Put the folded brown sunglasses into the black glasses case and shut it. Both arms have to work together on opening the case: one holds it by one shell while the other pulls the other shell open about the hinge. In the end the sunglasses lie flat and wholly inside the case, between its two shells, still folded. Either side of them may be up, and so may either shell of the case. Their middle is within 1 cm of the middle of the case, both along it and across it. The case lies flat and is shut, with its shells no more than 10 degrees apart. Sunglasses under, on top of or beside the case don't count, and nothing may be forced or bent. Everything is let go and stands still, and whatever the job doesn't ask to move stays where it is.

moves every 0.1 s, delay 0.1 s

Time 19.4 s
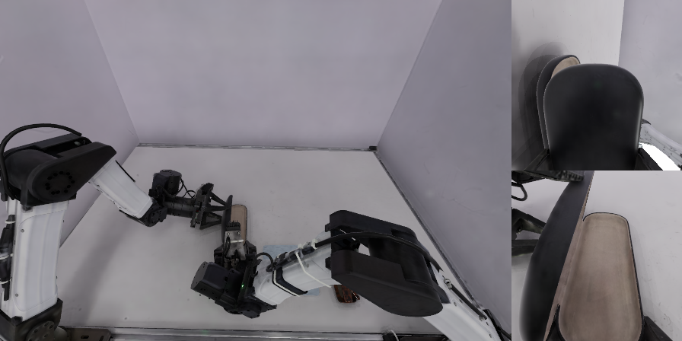C541 R490647335491541591599499510058 L482637354596528505528404503058

L501498499
L501498499
R500502499 L501498499
L501498499
R499502499499499499527 L501498499
R499502499499499499527 L501498499
R500501499499500499520
R502500499 L499500504507500501500
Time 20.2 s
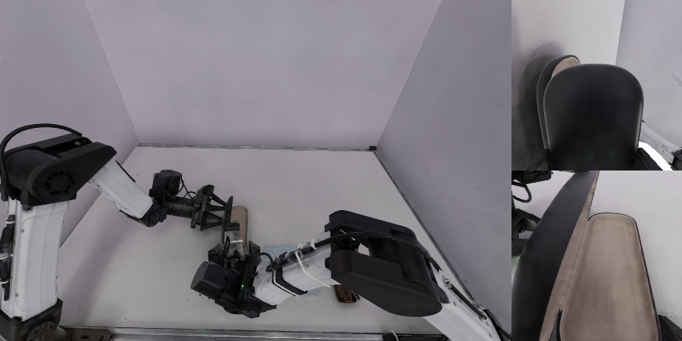C541 R489648335489543590599501512084 L482636352596527501527404509058

R503499495 L498501506508499502500
R503498492 L498501506508499502500
R504496485 L499500506507499502500
R504494478 L499500506506499501500
R504492472 L500499506505498501500
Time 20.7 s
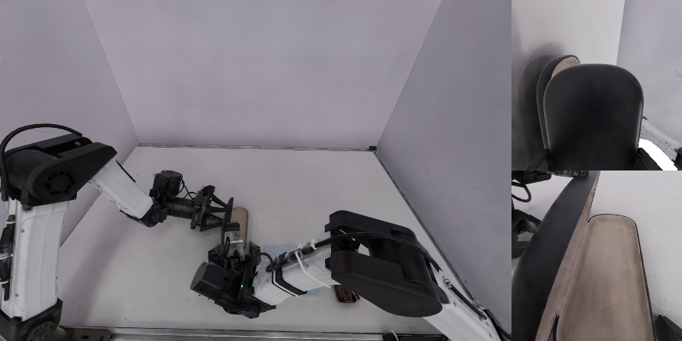C541 R489648334490543590599500511084 L482637352596528501528404506058

R503489469 L500498505503498501500
R506465475497499499500 L501498505
R510440480494499500500 L500498504
R525421488486498502500 L500498502
R539407496480499507500 L501498501
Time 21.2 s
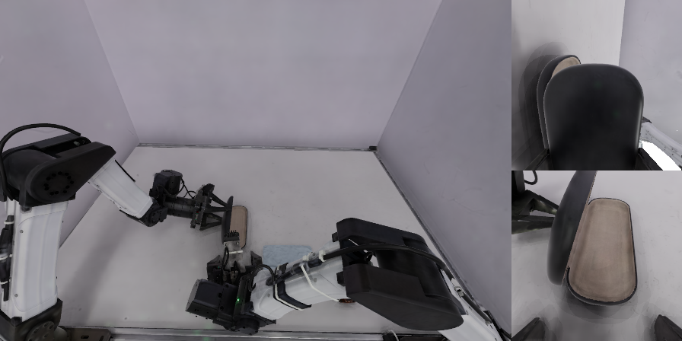C541 R491644325490548587599497513084 L482637353596529504529404503058

R561428496473499511494 L501498500
R577458495468499511494 L501498500
R590493491465498509489
R589511484463496508489
R583513480462495510489
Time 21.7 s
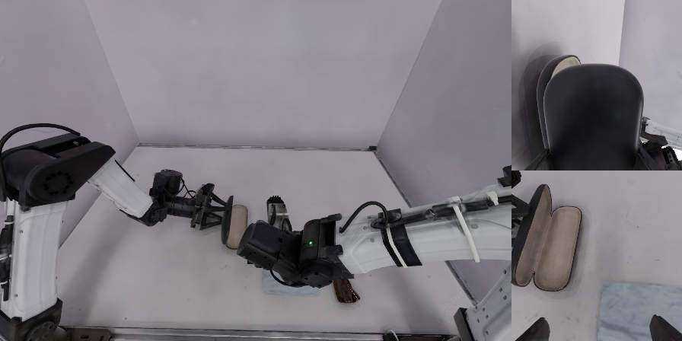C541 R516625324483574565599513511074 L482636353596529504529404503058

R578507480463494513489
R575503480464493514489
R575505477464491514489
R565506476468489512489
R555507474472487510489
